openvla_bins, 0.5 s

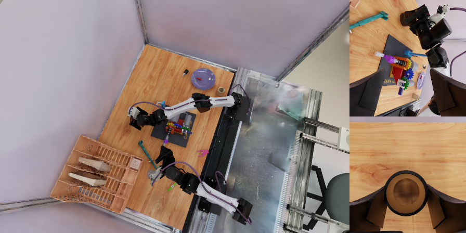R -256 21 1350, -80 -12 58, 34 -90 27, 70. L -64 204 1118, -66 -42 63, -8 -78 -61, 84. Camera 1349, 0 -30 -95

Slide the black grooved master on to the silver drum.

128 125 118 128 128 128 88 128 128 128 128 128 128 254
